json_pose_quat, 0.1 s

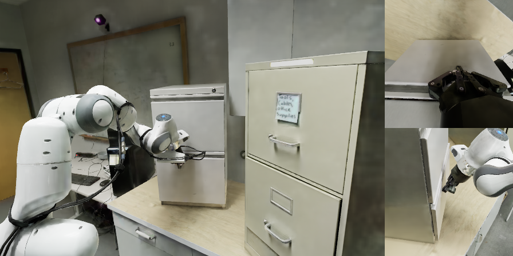R 701 126 271, 46 17 -87, -37 93 -2, 0. Camera -171 -562 739, 81 55 -23, 55 -83 -5
{"arm": {"position": [0.701, 0.126, 0.271], "rotation": [0.252, -0.184, 0.949, 0.040], "gripper": 0.000}}

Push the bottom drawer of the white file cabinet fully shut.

{"arm": {"position": [0.721, 0.134, 0.273], "rotation": [0.254, -0.176, 0.950, 0.047]}}
